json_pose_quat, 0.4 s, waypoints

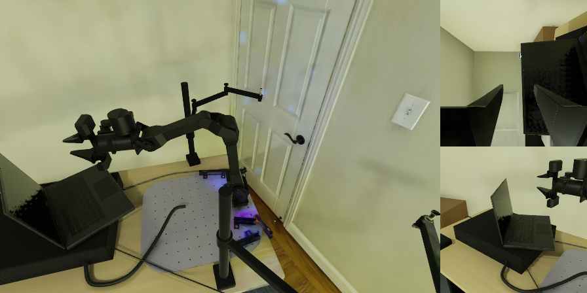R 546 -32 350, 100 -5 -3, -3 -1 -100, 43. Camera 181 561 771, -13 -77 -63, -99 17 0
{"arm": {"position": [0.546, -0.032, 0.350], "rotation": [0.477, -0.496, 0.518, -0.508], "gripper": 0.043}}

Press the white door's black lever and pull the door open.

{"arm": {"position": [0.413, -0.137, 0.339], "rotation": [0.358, -0.466, 0.635, -0.501]}}
